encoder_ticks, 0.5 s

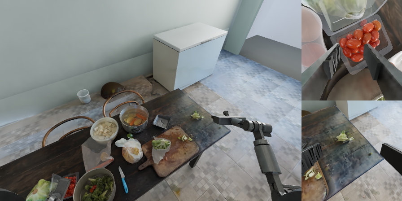R joints 108 -69 -71 -76 12 52 -9, 711 -500 265, 73 1 -68, 1 -100 -1, 96. L joints 111 101 -92 -88 46 59 -112, 273 523 91, 31 32 -90, 95 -20 25, 36. Torso joints 340. Base. Camera 61 -1 1090, 71 0 -71, 0 -100 0
3275,1261,1240,1184,2189,2645,1948,96,3312,3201,1001,1052,2569,2724,776,36,340,0,0,2048

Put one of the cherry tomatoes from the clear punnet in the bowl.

3275,1261,1240,1184,2189,2645,1948,96,3243,3157,993,1131,2496,2766,754,34,340,0,0,2048
